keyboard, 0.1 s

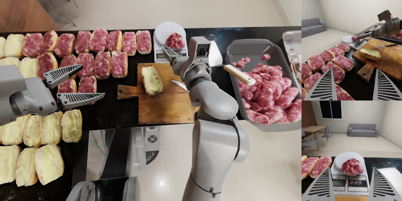R 134 398 347, -5 43 90, 100 -2 7, 119. L -185 364 168, 64 53 55, 64 2 -77, 119. Camera 494, 4 96 27, 100 -4 0

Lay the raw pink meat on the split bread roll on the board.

R> a1 w3 L> d3 f1
